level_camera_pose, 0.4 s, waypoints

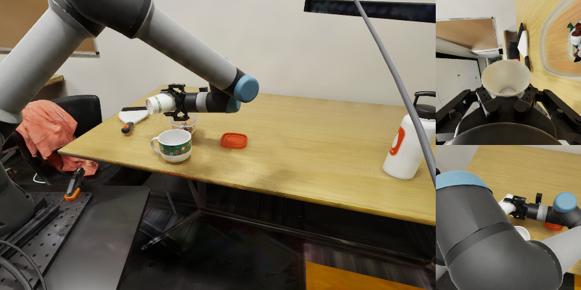R -209 351 898, -93 14 34, 9 98 -17, 77. Camera 518, 0 52 86, 100 0 0
R448588474407514534509598483077

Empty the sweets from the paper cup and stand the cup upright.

R445581471413528541536592514077
